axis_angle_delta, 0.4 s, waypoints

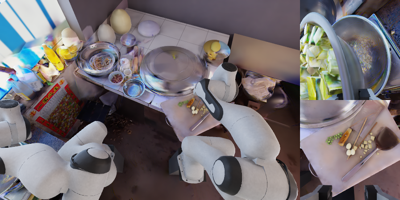R 312 -365 315, 0 1 -100, -4 -100 -1, 38. L -41 679 365, -45 45 -77, 47 -61 -64, 12. Camera -176 -14 1142, 48 0 -88, 4 -100 2

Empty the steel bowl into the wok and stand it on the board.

right position: 0.0 0.0 0.0; gripper: 4.0
left position: -4.9 -4.4 0.0; rotation: -0.74 0.67 0.03 20.4; gripper: 0.0
